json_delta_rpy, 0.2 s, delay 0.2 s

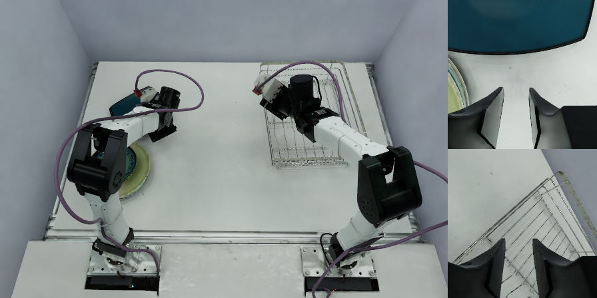R 457 -135 175, 75 44 -50, 67 -54 52, 32. L 403 244 53, 47 33 -82, 56 -83 -2, 30. Camera -164 16 962, 49 1 -87, 1 -100 0

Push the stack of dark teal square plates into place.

{"right": {"position": {"x": 12.5, "y": -20.0, "z": 2.7}, "rotation": {"roll": 1.8, "pitch": 1.0, "yaw": -3.1}}, "left": {"position": {"x": 1.8, "y": 0.3, "z": -8.6}, "rotation": {"roll": -0.2, "pitch": 0.0, "yaw": 0.0}, "grip": 0.35}}
